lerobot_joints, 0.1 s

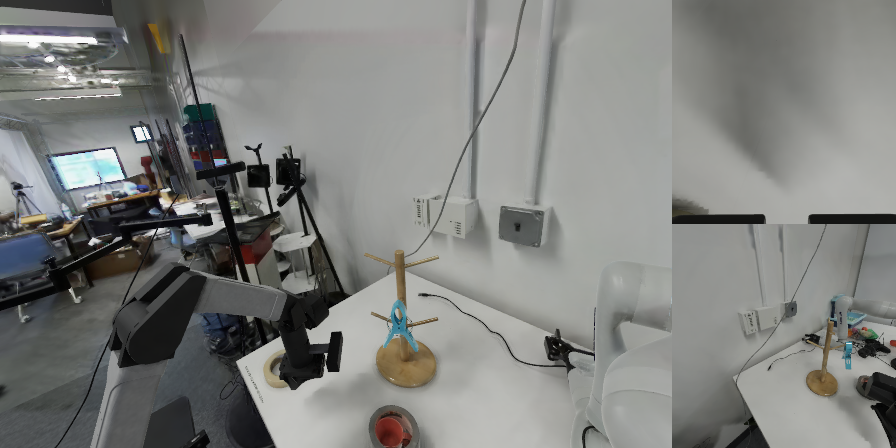R joints 14 120 81 -48 1 57, 348 123 58, 5 -2 -100, -68 -74 -3, 0. Camera 213 -386 641, 51 79 -33, 81 -58 -13
{"j1.pos": 14.4, "j2.pos": 120.5, "j3.pos": 80.7, "j4.pos": -47.5, "j5.pos": 1.4, "j6.pos": 57.0, "grip.pos": 0}

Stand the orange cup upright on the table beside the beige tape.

{"j1.pos": 9.6, "j2.pos": 115.9, "j3.pos": 78.0, "j4.pos": -46.8, "j5.pos": 4.6, "j6.pos": 50.6, "grip.pos": 0}
